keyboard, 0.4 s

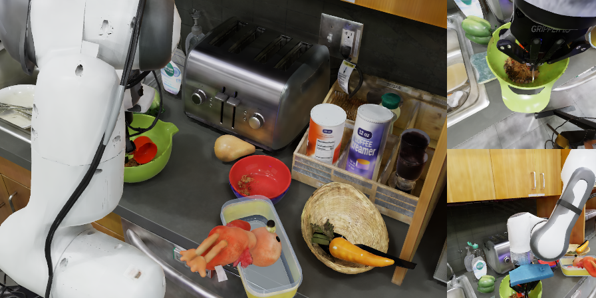R -234 919 972, 0 100 0, 52 0 -85, 2. Camera 978, 0 68 74, 100 0 0

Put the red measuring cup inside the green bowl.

> z23
